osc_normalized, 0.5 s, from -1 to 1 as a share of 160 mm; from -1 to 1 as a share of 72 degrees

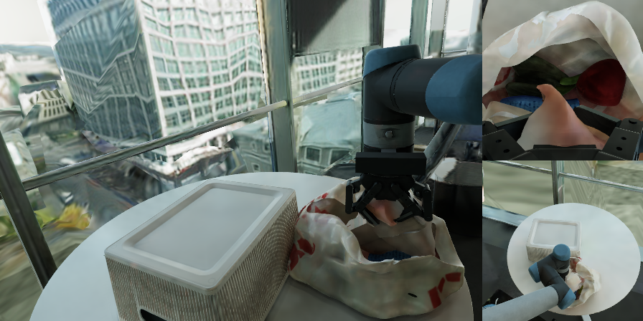R 422 -19 159, -1 0 -100, 85 53 -1, 21. Camera 170 422 471, 81 -49 -33, -55 -82 -12

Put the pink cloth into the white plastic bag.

[-0.001, -0.001, -0.031, 0.000, 0.000, 0.000, 1.00]
